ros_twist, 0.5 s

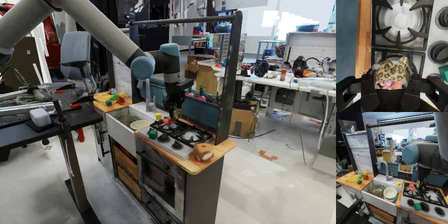R 698 -348 105, 13 0 -99, -98 -17 -13, 46. Camera 154 -957 451, 58 71 -39, 77 -63 0

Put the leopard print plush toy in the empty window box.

twist: {linear: {x: 0.005, y: 0.119, z: 0.123}, angular: {x: -0.06, y: -0.09, z: 0.39}}
gripper: {position: 0.006}
